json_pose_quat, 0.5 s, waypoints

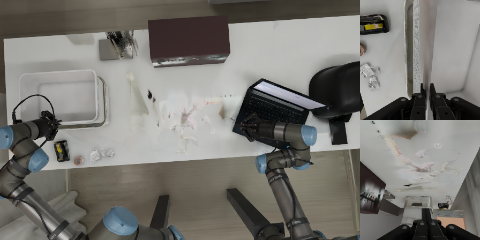R 611 -150 248, 20 77 -61, -98 20 -7, 0. L 698 643 253, 19 -22 -96, 98 2 19, 8. Camera 611 111 1552, 4 -1 -100, -9 -100 0
{"right": {"position": [0.611, -0.150, 0.248], "rotation": [0.363, -0.580, 0.683, 0.255], "gripper": 0.000}, "left": {"position": [0.698, 0.643, 0.253], "rotation": [0.147, 0.699, 0.700, -0.014], "gripper": 0.008}}

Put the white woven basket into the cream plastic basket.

{"left": {"position": [0.693, 0.643, 0.231], "rotation": [0.157, 0.699, 0.698, -0.007], "gripper": 0.000}}
